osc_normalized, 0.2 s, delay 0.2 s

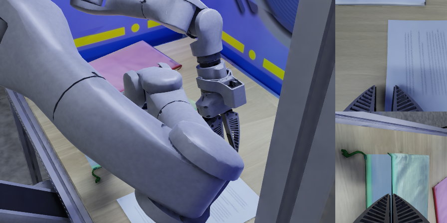R 241 32 90, -1 59 -81, -1 81 59, 2. L 485 -115 51, 8 -36 -93, -99 -10 -5, 27. Camera -5 -750 788, 35 71 -61, 90 -44 0

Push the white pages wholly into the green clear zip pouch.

[-0.005, -0.001, 0.001, 0.000, 0.000, 0.000, 1.00, -0.003, -0.021, 0.001, 0.014, -0.002, -0.010, 0.55]
